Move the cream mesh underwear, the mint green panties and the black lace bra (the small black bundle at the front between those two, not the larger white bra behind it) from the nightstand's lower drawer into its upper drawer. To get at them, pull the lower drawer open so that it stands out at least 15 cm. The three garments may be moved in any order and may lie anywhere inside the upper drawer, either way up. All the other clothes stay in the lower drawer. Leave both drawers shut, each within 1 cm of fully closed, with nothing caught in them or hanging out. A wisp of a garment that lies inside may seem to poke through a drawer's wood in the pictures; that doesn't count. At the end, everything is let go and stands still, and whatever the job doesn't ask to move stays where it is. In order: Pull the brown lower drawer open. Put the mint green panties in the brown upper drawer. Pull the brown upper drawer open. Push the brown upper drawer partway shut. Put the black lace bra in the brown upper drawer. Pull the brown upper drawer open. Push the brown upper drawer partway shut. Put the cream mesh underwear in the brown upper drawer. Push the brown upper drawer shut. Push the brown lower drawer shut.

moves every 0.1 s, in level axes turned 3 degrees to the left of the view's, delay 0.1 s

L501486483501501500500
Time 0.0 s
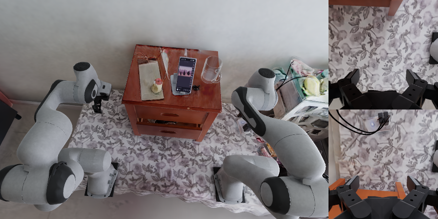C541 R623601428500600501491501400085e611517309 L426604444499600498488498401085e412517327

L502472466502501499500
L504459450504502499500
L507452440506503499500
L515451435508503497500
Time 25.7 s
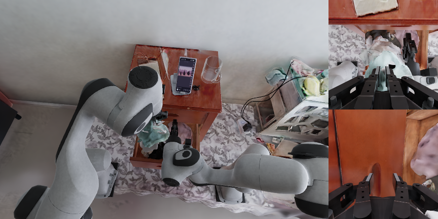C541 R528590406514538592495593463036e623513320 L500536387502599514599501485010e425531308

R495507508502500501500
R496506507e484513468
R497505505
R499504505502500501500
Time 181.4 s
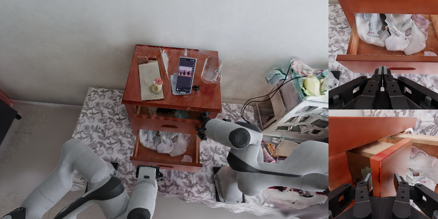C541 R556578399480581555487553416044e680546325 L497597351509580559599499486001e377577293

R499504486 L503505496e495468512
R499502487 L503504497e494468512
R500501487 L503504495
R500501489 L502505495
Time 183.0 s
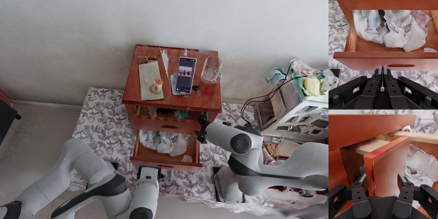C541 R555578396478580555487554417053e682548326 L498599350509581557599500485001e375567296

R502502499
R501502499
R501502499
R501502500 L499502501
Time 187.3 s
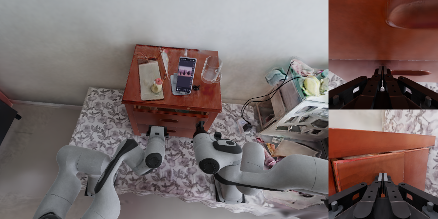C541 R559589401510565575487576436001e666534316 L507617410507571570599503487001e416560287

R491497521501494499499 L512505513498502498499
R491497520502495500499 L511505509498502498499
R492497520502495500499 L511505506498502498499
R492497520502495500499 L510505504498502497499
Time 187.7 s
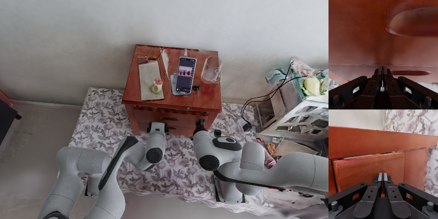C541 R559589404510565575487576436001e666533316 L507617415507571570599503487001e422559288

R492497520502495500499 L510505504498502497499
R492497521502495499499e492492504 L510505504499502497499
R492497521502494499499e493492505 L510504504499502498499e511490506
R492497521502494499499 L510504505498502498499
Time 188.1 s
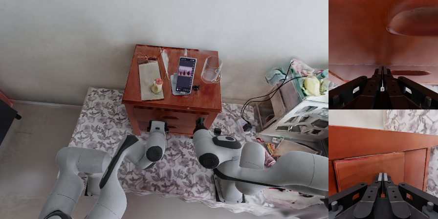C541 R560589406510565575487576436001e665533316 L508618416507571570599502487001e424558289

R492497519501495500499 L511504505498502498499
R491497518501495500499 L510504504498502497499
R491497518501495500499 L510504502499502497499
R491497517501495500499 L510504502499502497499e508492505
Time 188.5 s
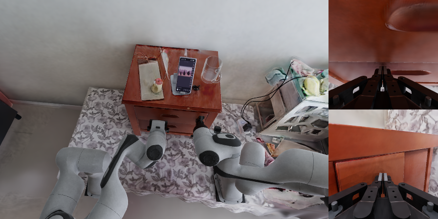C541 R560589408510565575487576436001e665532317 L508618417507571570599503487001e425558289

R491497516501495499499 L510504502499502497499
R491497515502495499499 L509504502499502497499
R491496514502495499499 L509504502499502498499
R491490504502495499519 L501494493499502498519
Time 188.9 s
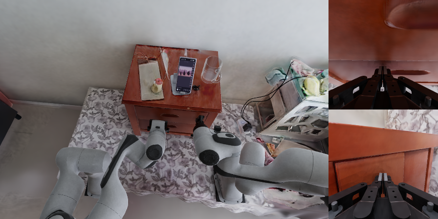C541 R560589408509565575487576436001e665532318 L508618417508572569599502486001e425558289

R491484494501495500519 L494485485499501498519
R491479486501496500515 L488478478499501498515
R491474477501496500526 L480472471500501498526
R494472471501497500520 L476469468501501499519
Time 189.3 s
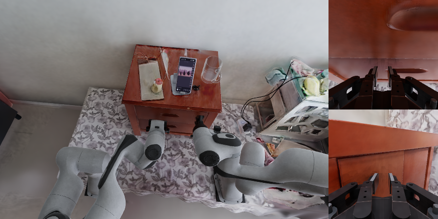C541 R559587407508565576489576436022e665532318 L507615415509573568599501486022e421559288

R496474470501497500517 L475470470502501498516
R498480477501497500508 L480477478502500498506e455531493
R499483481500498500520 L482481483502499498520e463528496
R499485484500498499519e508505506 L483484487502498499520
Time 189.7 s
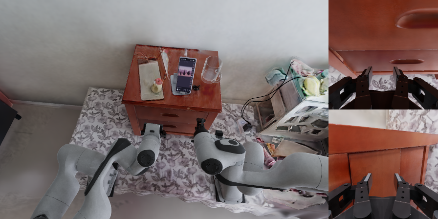C541 R558582400507564576489577437040e668535319 L502607406510573567599501483041e407566286

R498486484500498499519e507504506 L485485488502498499516
R497487485500498499511 L487486488501499498507
R497488486 L488489488
R498489488 L489491489
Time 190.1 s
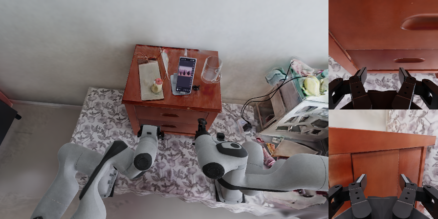C541 R558579396508564576489577437059e670535320 L499603404510572568599502484059e402571285

R498490490 L490492490e476499506
R498491491 L492494492e479495506
R498491491 L492495492
R498490490 L492496491
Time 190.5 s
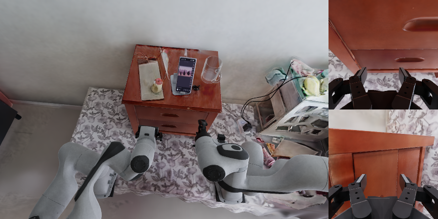C541 R558578394508564576489577437060e670536321 L497600402510572569599502484059e397573285

R498491492 L494498493
R498492494 L495499494e485493506
R498494495e504502504 L496499496e488493505
R498495496e504502504 L496500496
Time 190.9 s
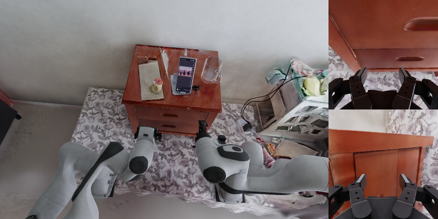C541 R558577393508564577489577437060e670536321 L496599401510572569599502484059e395573286

R498495496 L497501496
R498495497 L498502497
R499496498 L498502497
L499503497
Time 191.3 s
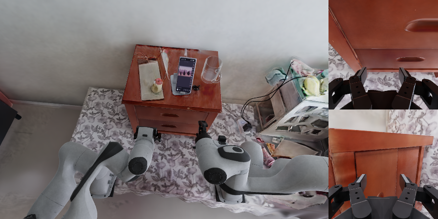C541 R557576392507564577490577437060e671536322 L495599400510571569599501485059e393572287

L500503498
L501502499
L502501500
L502501501
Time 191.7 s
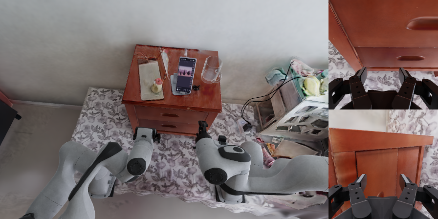C541 R557575391507564577490577437060e671536322 L494599400511572569599500485059e392572287

L502500501
L502499501
L502498501
L502498501
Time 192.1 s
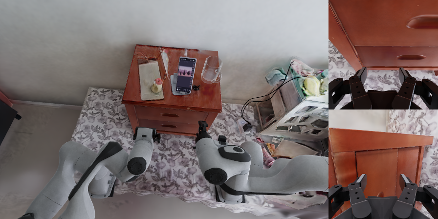C541 R557575391507564577490577437060e671536322 L494600400510572568599500485059e392571287

L502498501
L502498501
L502498501
L502498501
L501498501
L501499501
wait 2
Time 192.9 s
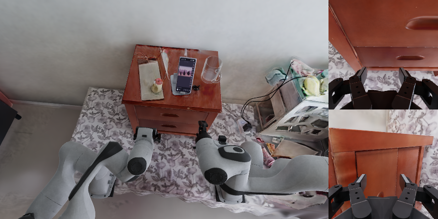C541 R557575391507564577490577437060e671536322 L495600400511572568599500485059e392571287

hold
hold
hold
hold
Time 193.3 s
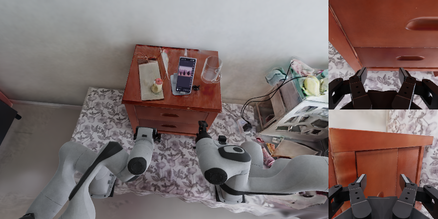C541 R557575391507564577490577437060e671536322 L495599400511572569599500485059e392571287

hold
hold
hold
hold
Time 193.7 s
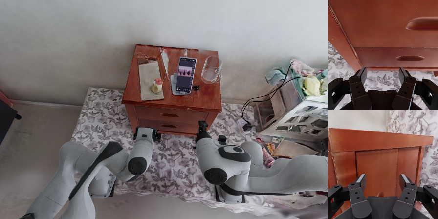C541 R557575391507564577490577437060e671536322 L495599400511572569599500485059e392571287

hold
hold
hold
hold
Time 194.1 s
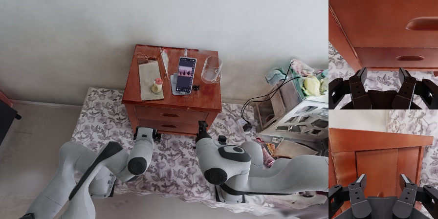C541 R557575391507564577490577437060e671536322 L495599400511572569599500485059e392571287

done
